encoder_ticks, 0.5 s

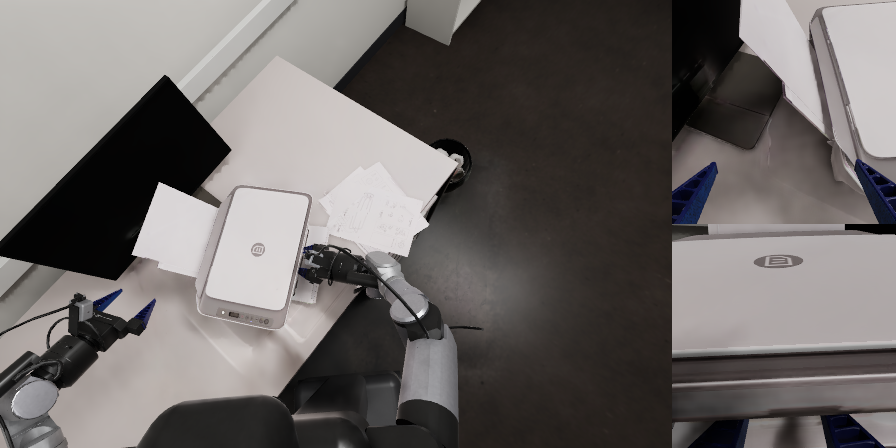R joints -54 -24 89 -38 -22 -45 -54, 433 43 79, 32 92 -23, 95 -32 0, 50. L joints 21 42 42 -116 85 64 128, 343 430 275, 76 -28 -58, -36 -93 -1, 103. Camera 204 -193 1062, 32 9 -95, -10 -99 -12
1439,1770,3057,1613,1800,1533,1428,50,2292,2524,2523,723,3018,2779,3499,103

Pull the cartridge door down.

1431,1747,3080,1571,1813,1600,1444,7,2292,2524,2523,723,3018,2779,3499,103
